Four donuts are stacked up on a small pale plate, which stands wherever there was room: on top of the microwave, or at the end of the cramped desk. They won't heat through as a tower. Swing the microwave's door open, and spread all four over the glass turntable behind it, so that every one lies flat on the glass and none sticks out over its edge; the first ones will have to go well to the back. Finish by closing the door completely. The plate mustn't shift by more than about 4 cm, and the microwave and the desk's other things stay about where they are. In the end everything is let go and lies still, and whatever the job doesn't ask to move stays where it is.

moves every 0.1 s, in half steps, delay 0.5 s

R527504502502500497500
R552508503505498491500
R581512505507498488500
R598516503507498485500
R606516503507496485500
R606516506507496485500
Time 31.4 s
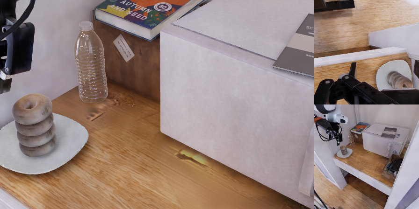C534 R442582383470595500430478568088e413487277

R605514507509496485500
R607514509509496485500
R579508508504496489500
R580508506504494489500
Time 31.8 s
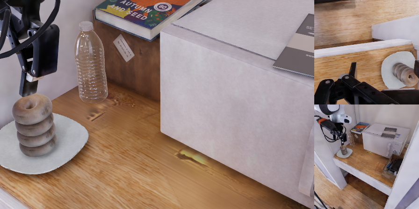C534 R453584383476597503429480567088e414487279

R585508509506494487500
R600510509508496484500
R579508505504496489500
R581510505504496489500
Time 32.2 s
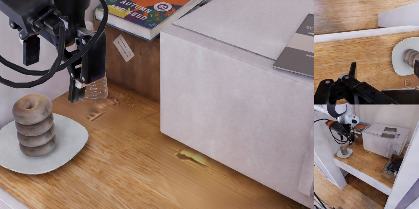C534 R466586384483598507427482566088e417487281

R586510508506496487500
R600510509508496484500
R580508506504496489500
R583510506504496489500
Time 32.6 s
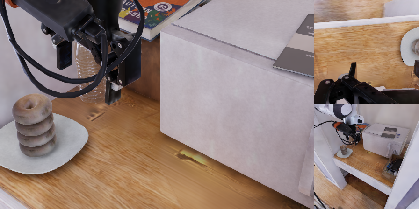C534 R479588385489599510426485565088e420488283

R589510507506496487500
R601512507508496484500
R579510505504496489500
R581510505504496489500
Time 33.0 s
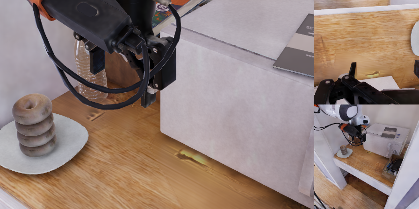C534 R490590385495599514425487565088e423488286

R589510507506496487500
R603510508506496483500
R581508505503496488500
R583510506503496488500
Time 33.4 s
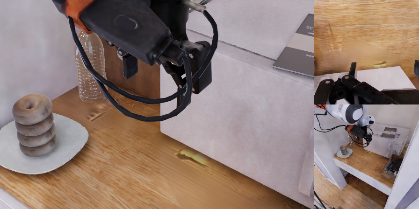C534 R501591386501599517424490564088e426489289

R588510509506498487500
R603510508508498484500
R581510505504498489500
R583512506504496489500
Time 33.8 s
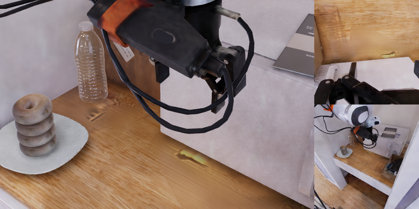C534 R513593387507598520423492564088e430491292

R581510509506496487500
R583508510507498488500
R576508509506498490500
R556506508504498493500
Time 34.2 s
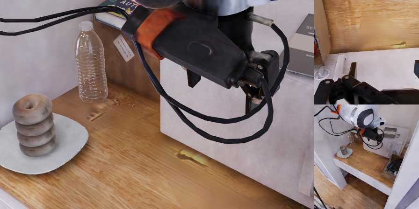C534 R522594387512597523423495564088e433492295

R549504508506498494500
R541502509505498496500
R540500508505498496500
R538500507503498495500
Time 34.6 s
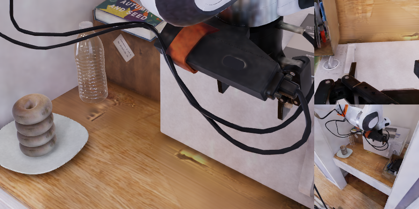C534 R534596388519595525423498564088e438494298

R536500506503498495500
R532500505503498495500
R532502505505496496500
R530502504
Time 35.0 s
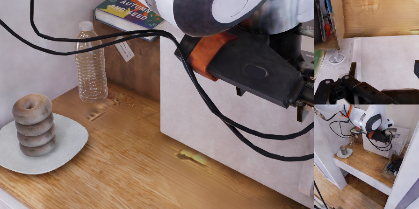C534 R539597388521594526423499564088e440496300

R527500502
R520498502
R514498504
R511498504
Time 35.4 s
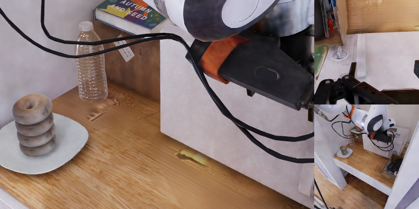C534 R543598389523593528423500564088e442497301

R509498505
R509498505
R508498502
R506498501
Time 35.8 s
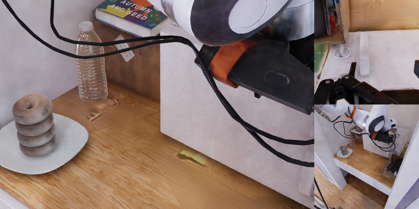C534 R545598389523593528423500564088e443497302

hold
hold
hold
hold
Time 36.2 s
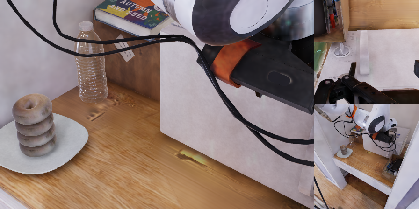C534 R546598389523593529422500563088e444498302

hold
R511514502496502502461
R524528503492502505461
R544548505489502507463
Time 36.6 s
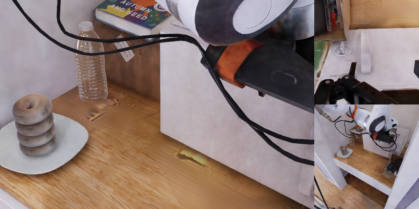C534 R546598389523593529422500563088e444498302

R557564506486502512473
R560568508484500511483
R558564512485500510492
R546556516489500507500
R538548518490500505500
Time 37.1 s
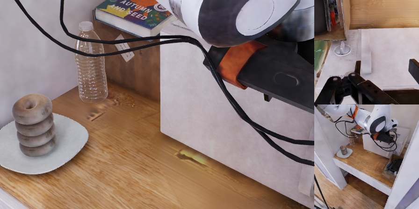C534 R548600390522593528422500563066e447500305

R523530512491500504460
R515514507493500503460
R508502498493500503460
R501496494495500501465
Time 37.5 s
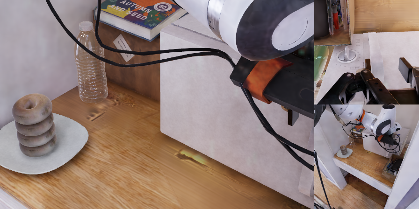C534 R555609391518595524423499563049e453506310

R497494493495500501474
R495496497495500501479
R495496497495500501479
R495496497495500501479
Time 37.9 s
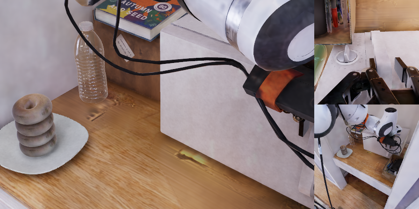C534 R559614394517596522422499563031e458511313

R497496498
R497496498
R497496501
R499496502
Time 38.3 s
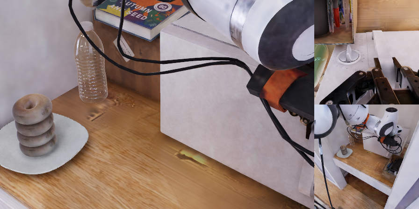C534 R559614393516596521422499563022e458512314

R479496485501510498490
R460496469503520499490
R436496452503530499490
R417496440503536499490
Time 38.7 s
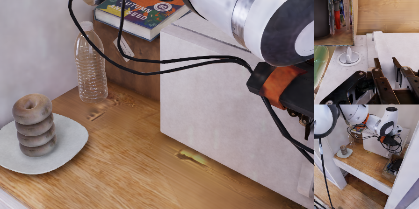C534 R559614393516597520422500563022e458512314

R406496436505538499490
R397496438505540499490
R392496439507540497490
R390496443507540497490
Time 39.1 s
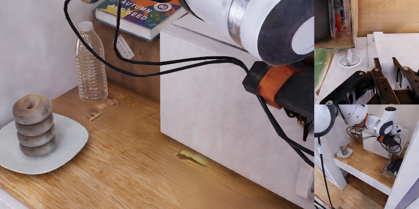C534 R557614391517597517426501567022e455510313

R386496450507540497490
R382496455508540498490
R382496459508538498490
R380494467508538498490
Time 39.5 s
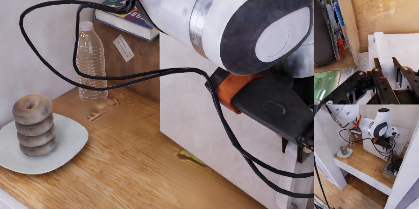C534 R546615383519597513439502579022e447503309

R381494473508538498490
R382494478509536496490
R383494485509536496490
R384494491508536498490
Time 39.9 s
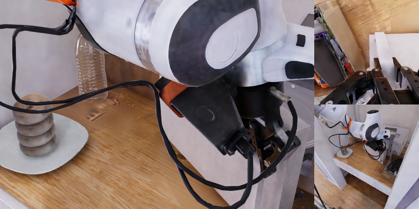C534 R534615377522597508454503589022e440497304

R384494495508536498490
R384492502507536500490
R384492507507536500490
R386492511507536500490
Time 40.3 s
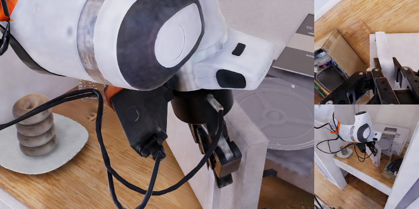C534 R518615372524597504471504596022e433492297

R417492510507526500490
R418492516505524499490
R415492521505526499490
R403492525505532499490
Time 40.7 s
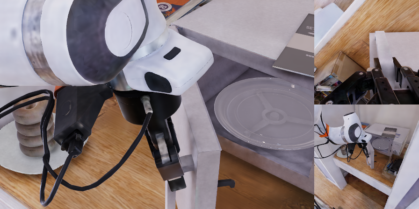C534 R501615371526597499492503600022e427490291

R396492533505534499490
R396492537505534499490
R398492541505534499490
R402492546504534500490
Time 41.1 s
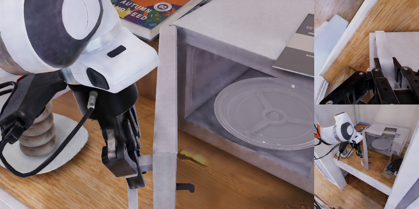C534 R489615372525597496507503600022e424489288

R408492547503534502490
R419492545503530502490
R431492540502526504490
R452492529502518504490
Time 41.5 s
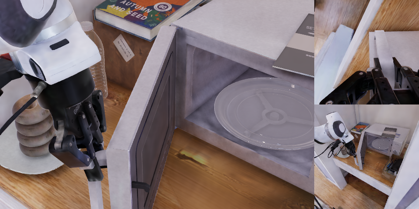C534 R475615377526596492525502597022e421489289

R460492527502516504490
R464492525502514504490
R466492526502514504490
R467492524502512504490
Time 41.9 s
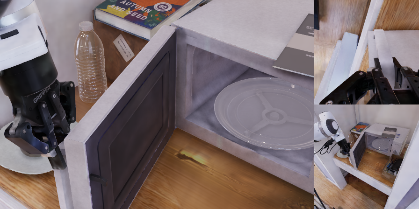C534 R464615382526596489539500592022e420489291

R469492524502512504490
R472492523502512504490
R473492521502510504490
R473492521502510504490
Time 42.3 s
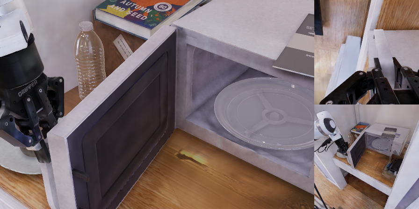C534 R460615385525596487544500590022e420489294

R477492519502508504490
R482492515502506504490
R486492512504506505490
R487492511504504505490
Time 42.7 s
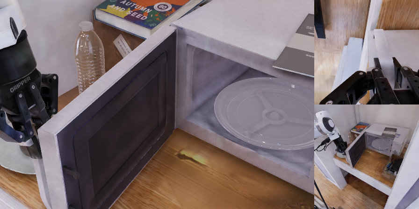C534 R457615387525596486549500587022e419490296

R487492511504504505490
R488492512504504505490
R490492508502504504490
R494492506
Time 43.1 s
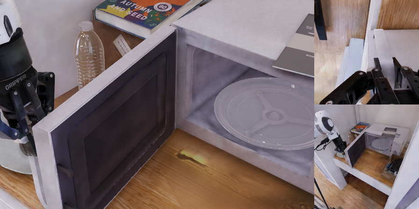C534 R455615388525596485550500586022e419490297

R498492503
R499492502
R500492500
R503492499
